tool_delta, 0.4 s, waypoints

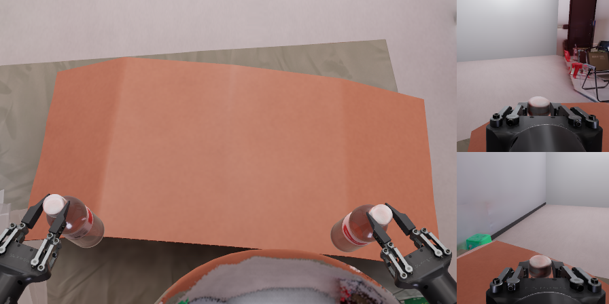R 242 746 174, -43 28 86, 89 2 45, 33. L -269 724 184, 30 26 92, 95 2 -32, 33. Camera 1186, 0 94 35, 100 0 0

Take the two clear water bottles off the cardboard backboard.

R441553401475497506467 L456465437514501494467
